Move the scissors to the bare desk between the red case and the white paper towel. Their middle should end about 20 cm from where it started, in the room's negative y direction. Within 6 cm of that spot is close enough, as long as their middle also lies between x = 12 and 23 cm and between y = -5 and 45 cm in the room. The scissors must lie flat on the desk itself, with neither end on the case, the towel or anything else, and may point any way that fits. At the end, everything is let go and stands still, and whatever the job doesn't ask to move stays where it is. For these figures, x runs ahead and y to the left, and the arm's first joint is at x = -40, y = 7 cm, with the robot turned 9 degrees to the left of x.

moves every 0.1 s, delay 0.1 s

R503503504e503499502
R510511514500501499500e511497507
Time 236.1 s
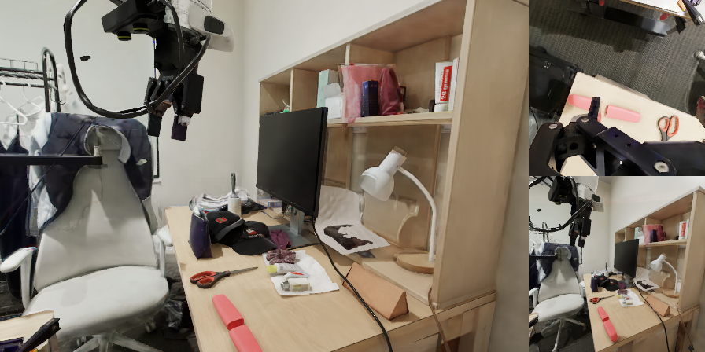C509 R453502364484598491429495570088e363436309

R522523530500503498500e524494515
R533540549500504496500e539491525
R540557568500506496500e554491537
R542575582500508496500e565493549
R541589592500509496500e572498560
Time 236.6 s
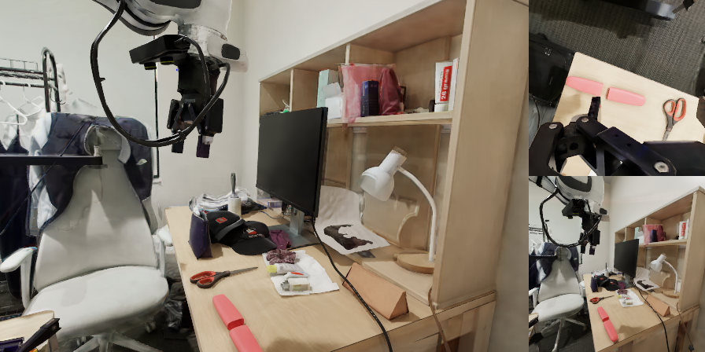C509 R463516380490599493431498572088e373435316

R528568569500507498500e555501548
R524574571500508498500e555507554
R520581576502509497500e554515559
R515596585504510495500e556523567
R505610586503510496500e556531574
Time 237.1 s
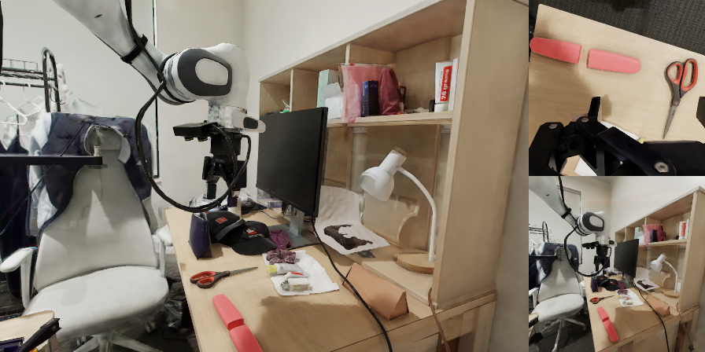C509 R472546408495600495437501578088e393437335

R502583561502508498500e541526557
R498581554502508498500e535530556
R497574547503509498500e529532551
R493572543503509497500e524533548
R490566536502507498500e520531543
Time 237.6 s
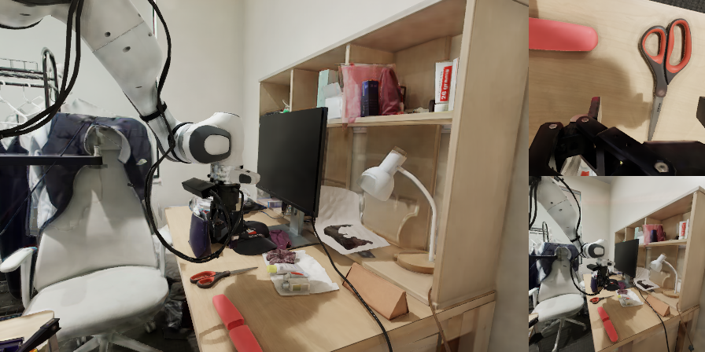C509 R469579429499600499444500583088e406446354

R493549526502506499500e514525532
R498528516501504499500e508516520
R503510509501503500500
R504500505
R504497503
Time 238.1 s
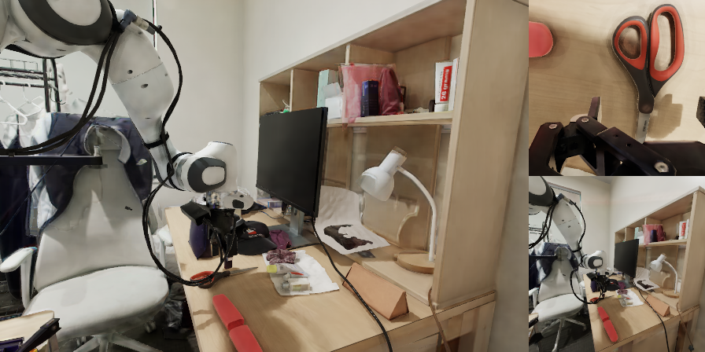C509 R467592435500600500446500584088e410453363

R502498501
hold
hold
hold
hold
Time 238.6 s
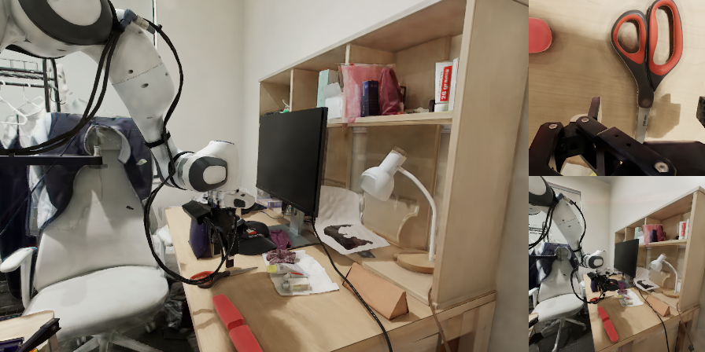C509 R468592436500600500448500585088e411453363

hold
hold
R500508503500500500470
R501515504500500500470
R502520506500500500473
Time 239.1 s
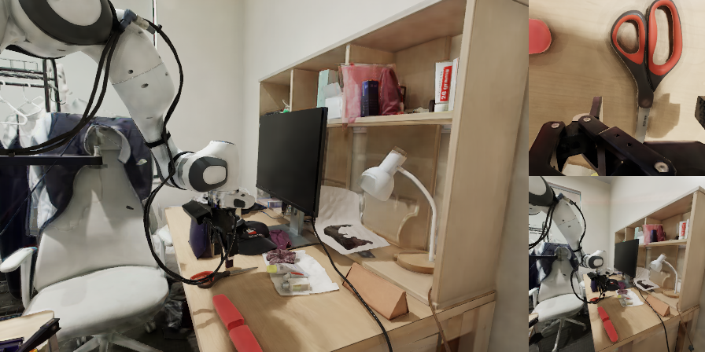C509 R467592436499600500448500585076e411453364

R503522507500500499483
R505520508500500499493
R505515507
R505512506501500499487
R504511505501500499487
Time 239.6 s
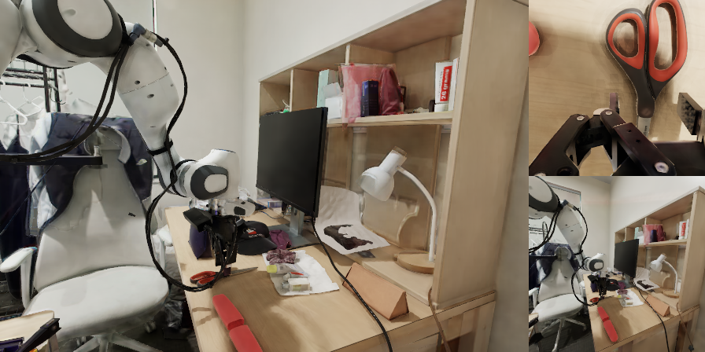C509 R468598437499600499448500585056e413456367

R504512504501500499489
R503513503
R503512503
R503509503
R503506503
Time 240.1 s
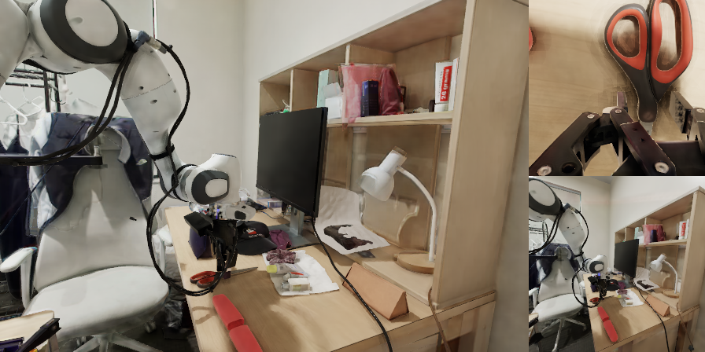C509 R468601437499600499448500585045e414458368

R503504503
R502503503
R502502502
R501502501
hold
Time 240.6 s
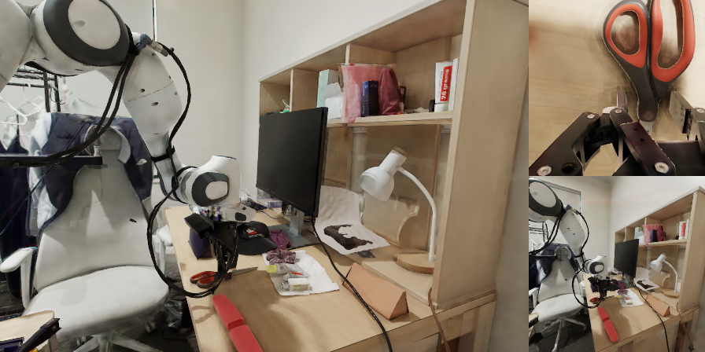C509 R468602438499600500448500585045e414459369

hold
hold
hold
hold
R500500500500500500460
R500500500500500500460
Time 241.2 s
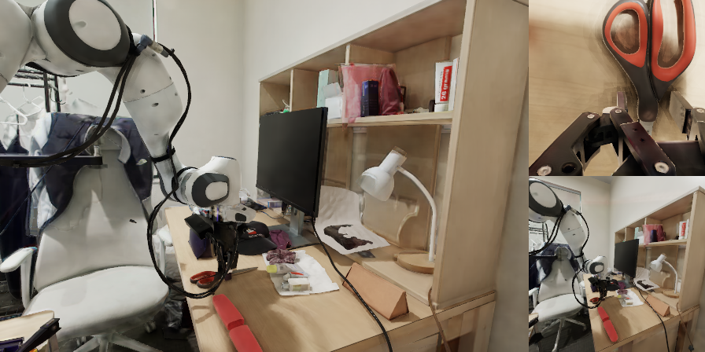C509 R468602438500600500448500585043e414459369

R500500500500500500460
R500500500500500500468
R499500500500500500477
R499500500500500500477
R499500500500500500477
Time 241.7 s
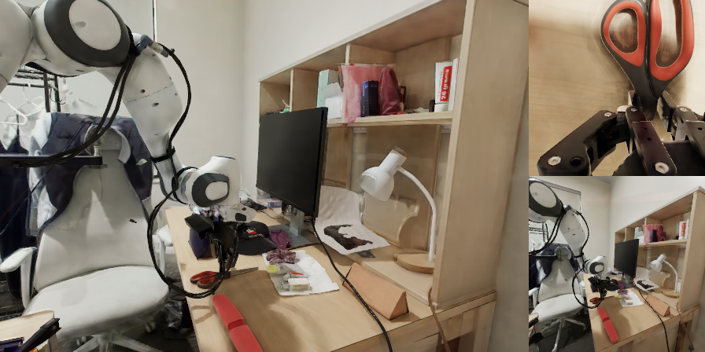C509 R469602438500600500448500586023e414458368

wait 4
R499494500
R499488500
R499469499
R499450499
R498453498
R497462495
R495477493
R495489491
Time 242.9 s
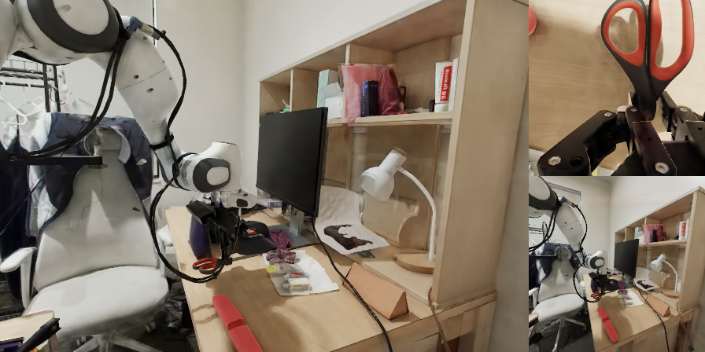C509 R470591440501600502448499586023e411455365

R494495490
R494495490
R496494492
R497493494
R499494496
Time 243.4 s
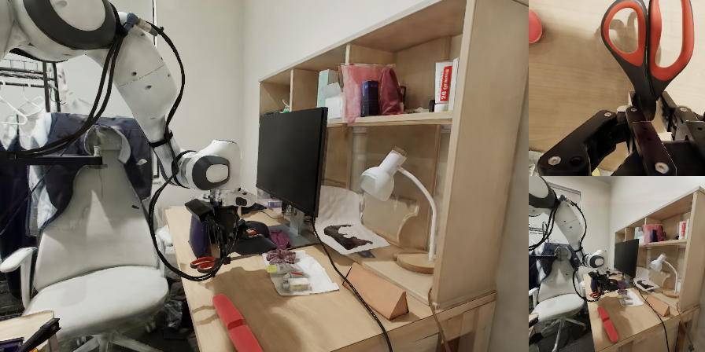C509 R468590438499600500448499586023e411454364

R500496498
hold
hold
R501502500
R501502501
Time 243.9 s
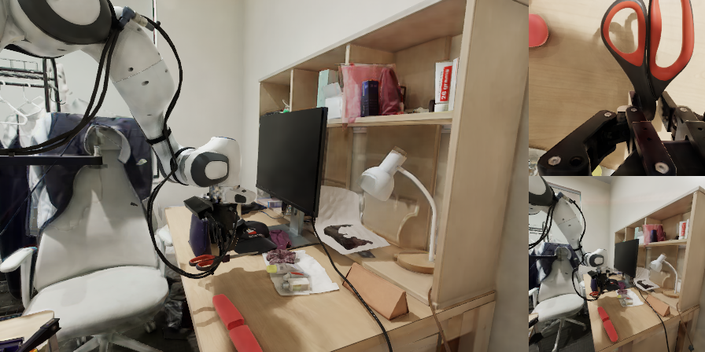C509 R468589438499600500448500586023e410452363

R501502501
R501502502
R501502502
R501502502
R501502502
R501502502
R505501497500496500490
R508501492500491500490
R514501485500483500490
R518500478501477500490
R520499473501473501490
R520498471501472501490
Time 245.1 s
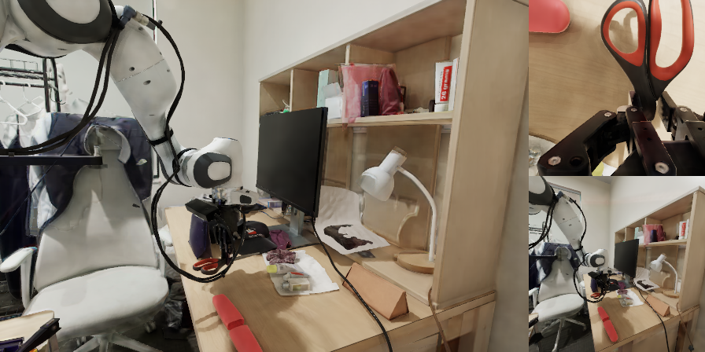C509 R473590432500600498434501575023e412452362

R518496472502471501490
R517494473502470501490
R515493474502470500490
R515493474502470500490
R515493474503470500490
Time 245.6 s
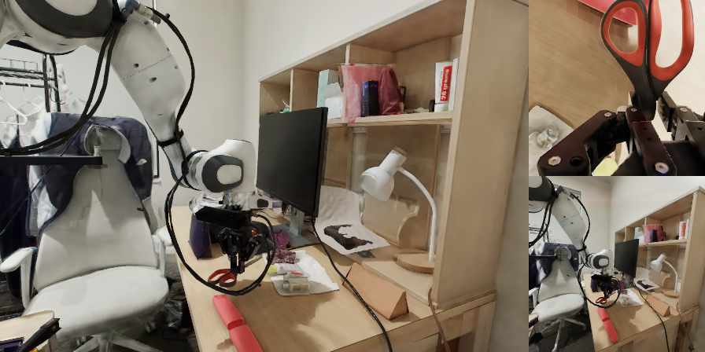C509 R481590422500600497413501548023e416452357

R515494474503470500490
R517494474503470500490
R517495474503470500490
R517495475503470500490
R517496475503470500490
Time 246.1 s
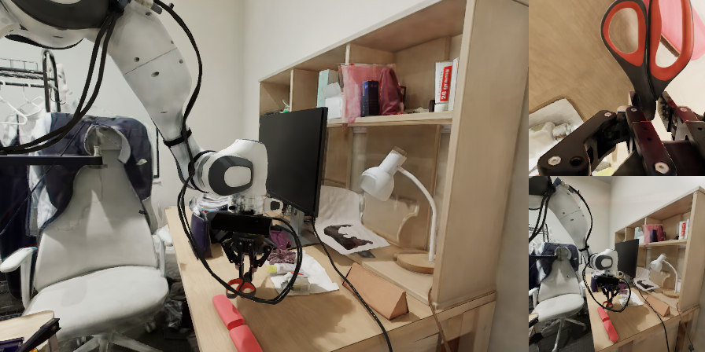C509 R488590411499600497401499515023e419451353

R517496475503470499490
R517497475503470499490
R517499476503470499490
R517501476503470499490
R517506479503470499490
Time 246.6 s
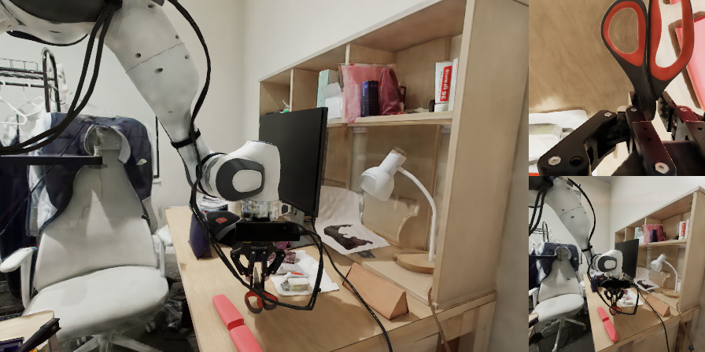C509 R495591400499600497402498480023e422451348

R516511481503470499490
R512518489504476499490
R508523496504483500490
R505526502504490500490
R503526505503493499490
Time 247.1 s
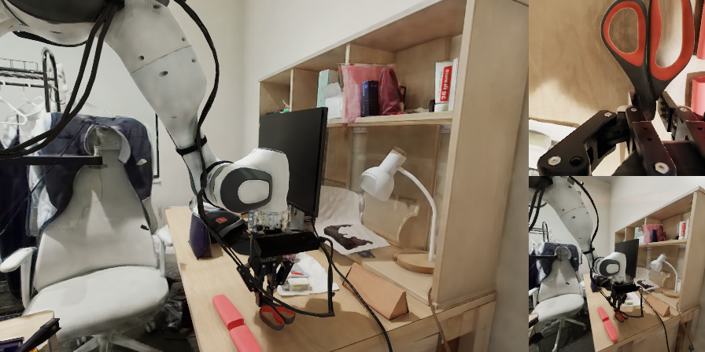C509 R498596393499600497410497457023e426453346

R504521507503495499490
R505516507503497499490
R506510507503497499490
R507505507503498499490
R508503507503498499517
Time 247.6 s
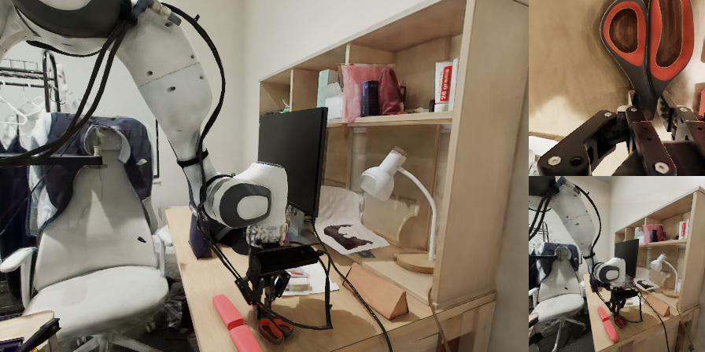C509 R497602393498600497411497455023e429456347

R507502507503498499517
R507500507503498499521
R507498507503498499514
R504480504503498499521
R500462502503498499516
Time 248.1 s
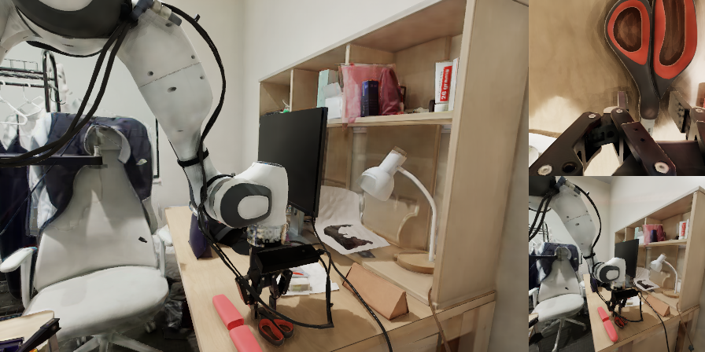C509 R498601394499600498411498454046e427454346

R498440500502499500540
R494422497501499500533
R491436496501499501528
R489456496502499501523
R488480496502499502513
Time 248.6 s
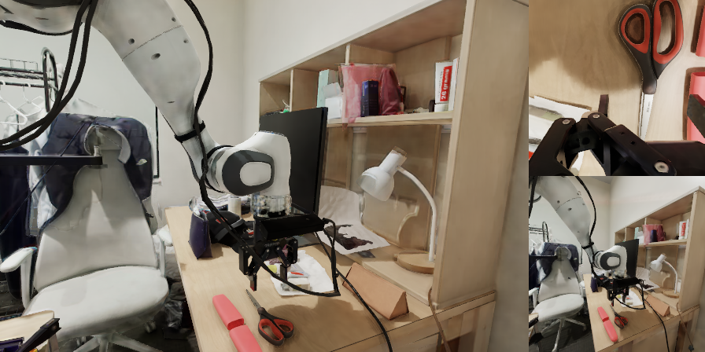C509 R500581395502600499411501454084e421448343

R488495496501499503500
R490500497501499503500
R491500498501499503500
R494498499
R496497499
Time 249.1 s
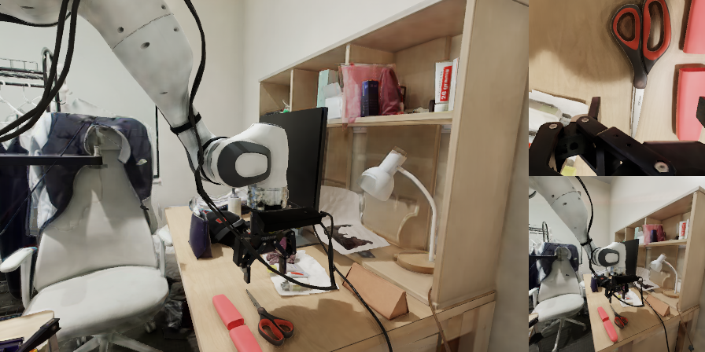C509 R498581394500600499412500453088e418446341

R498496500
R499496500
R499497500
hold
hold
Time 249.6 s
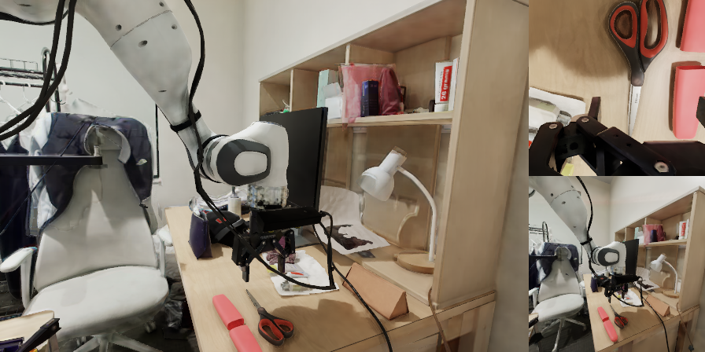C509 R497580394499600500412499453088e418446341

hold
hold
hold
hold
hold
